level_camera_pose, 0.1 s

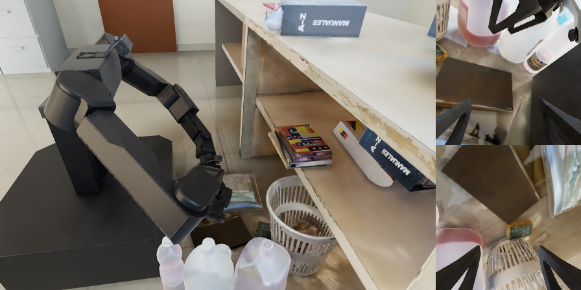R 20 761 679, 25 95 21, 29 -28 92, 69. L -37 766 816, 10 49 -87, -84 -42 -33, 79. Camera 573, 0 56 83, 100 0 0
R505690420525595521529472592069 L491691454510549413416458467079

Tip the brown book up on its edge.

R506691420526595519529473592084 L490692454510549413416457467079
